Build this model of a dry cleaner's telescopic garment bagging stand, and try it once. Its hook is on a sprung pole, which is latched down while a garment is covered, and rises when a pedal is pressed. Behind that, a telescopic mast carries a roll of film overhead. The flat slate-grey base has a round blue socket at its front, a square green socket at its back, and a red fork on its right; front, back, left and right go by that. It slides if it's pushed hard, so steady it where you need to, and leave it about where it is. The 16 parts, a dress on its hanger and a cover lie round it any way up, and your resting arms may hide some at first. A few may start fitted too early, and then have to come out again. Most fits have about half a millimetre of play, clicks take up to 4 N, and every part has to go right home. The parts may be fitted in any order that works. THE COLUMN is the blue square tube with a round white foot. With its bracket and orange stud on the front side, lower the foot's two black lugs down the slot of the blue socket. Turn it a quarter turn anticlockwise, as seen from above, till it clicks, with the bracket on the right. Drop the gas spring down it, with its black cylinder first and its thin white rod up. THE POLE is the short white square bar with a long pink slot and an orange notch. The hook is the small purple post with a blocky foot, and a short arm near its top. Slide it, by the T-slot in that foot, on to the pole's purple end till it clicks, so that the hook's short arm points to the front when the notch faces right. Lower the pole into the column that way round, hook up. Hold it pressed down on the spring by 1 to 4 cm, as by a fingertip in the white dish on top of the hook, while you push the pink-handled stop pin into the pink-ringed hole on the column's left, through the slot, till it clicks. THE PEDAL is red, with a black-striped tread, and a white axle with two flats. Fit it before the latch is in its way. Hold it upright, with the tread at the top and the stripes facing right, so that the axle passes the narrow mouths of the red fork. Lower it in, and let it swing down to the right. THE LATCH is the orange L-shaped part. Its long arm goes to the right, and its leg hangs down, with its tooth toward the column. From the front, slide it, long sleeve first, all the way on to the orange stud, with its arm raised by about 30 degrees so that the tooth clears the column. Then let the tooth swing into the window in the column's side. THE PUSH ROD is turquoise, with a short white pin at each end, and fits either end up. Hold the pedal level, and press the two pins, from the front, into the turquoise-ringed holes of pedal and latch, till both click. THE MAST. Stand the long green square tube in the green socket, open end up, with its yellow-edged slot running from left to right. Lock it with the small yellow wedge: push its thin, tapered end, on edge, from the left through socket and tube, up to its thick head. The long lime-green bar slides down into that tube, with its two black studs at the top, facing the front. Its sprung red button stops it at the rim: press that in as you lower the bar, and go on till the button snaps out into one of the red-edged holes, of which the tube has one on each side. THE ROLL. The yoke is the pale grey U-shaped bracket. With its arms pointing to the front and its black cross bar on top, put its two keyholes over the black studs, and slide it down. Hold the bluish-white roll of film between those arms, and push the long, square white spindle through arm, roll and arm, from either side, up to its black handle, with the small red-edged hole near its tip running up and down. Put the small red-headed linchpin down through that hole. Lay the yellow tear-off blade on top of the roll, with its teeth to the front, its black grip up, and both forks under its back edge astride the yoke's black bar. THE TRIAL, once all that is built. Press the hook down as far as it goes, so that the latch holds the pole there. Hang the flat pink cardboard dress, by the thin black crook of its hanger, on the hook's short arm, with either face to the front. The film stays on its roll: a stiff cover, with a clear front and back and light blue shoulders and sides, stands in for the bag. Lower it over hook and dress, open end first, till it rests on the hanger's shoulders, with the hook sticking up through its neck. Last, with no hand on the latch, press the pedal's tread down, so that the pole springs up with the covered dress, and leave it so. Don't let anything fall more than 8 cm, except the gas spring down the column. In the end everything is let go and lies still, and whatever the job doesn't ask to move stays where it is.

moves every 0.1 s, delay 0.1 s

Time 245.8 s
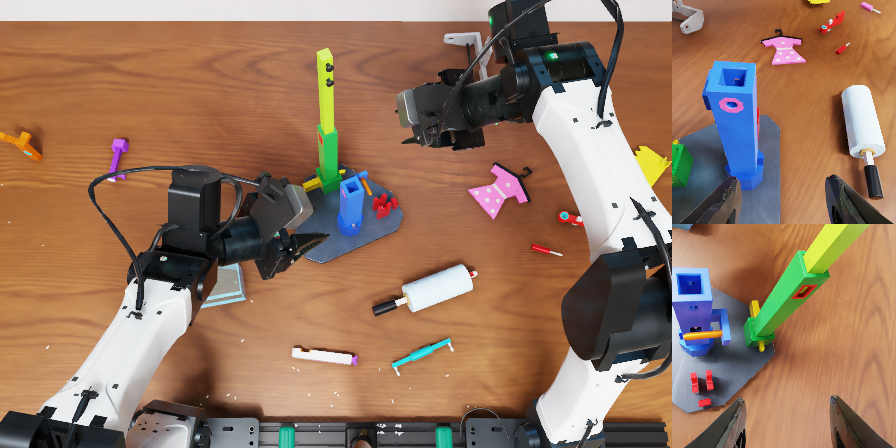C570 R520673346428569510479464591037 L492686313581548533542491410039

L495496484514514522500
L495500485513513523500
L494502485511513523500
L493504485510512524500
L492505485509512524500
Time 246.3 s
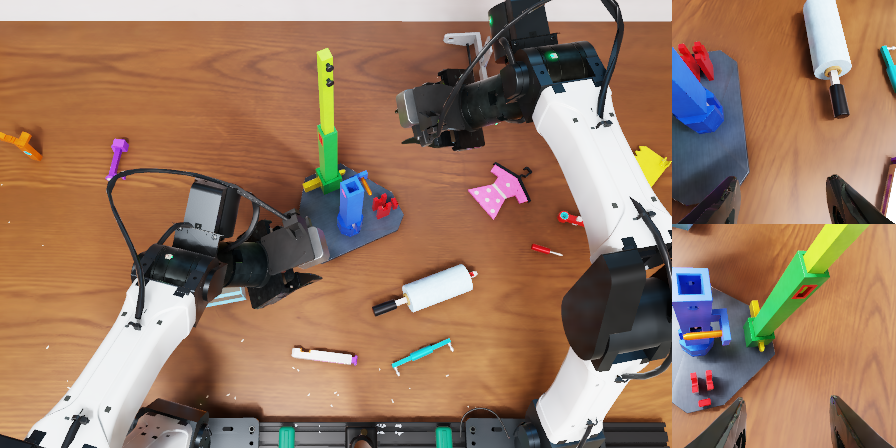C570 R520673346428569510479464591037 L490693301568571518526499403040

L491505485508511524500
L491506486507510523500
L491506486506510523500
L491507485505509523500
L491508485504509523500
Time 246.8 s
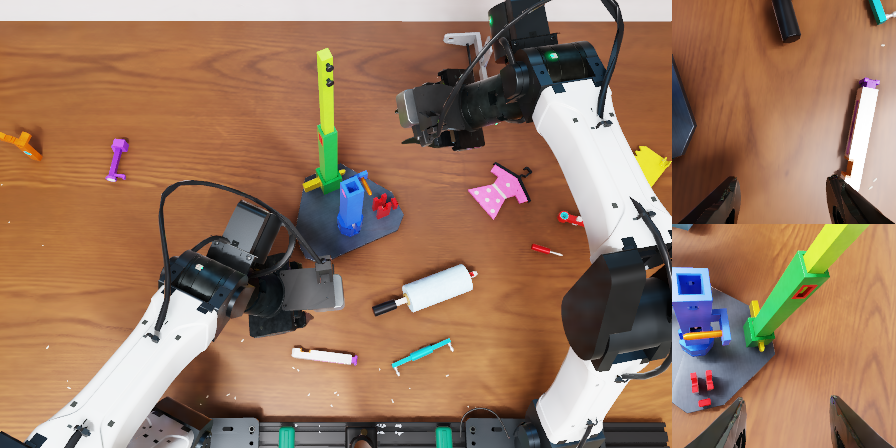C570 R520673346428569510479464591037 L488702289544590506509502400040

L491508486504508523500
L491509488503506521500
L493505493503503517500
L493504495502502514500
L495502496502501512500
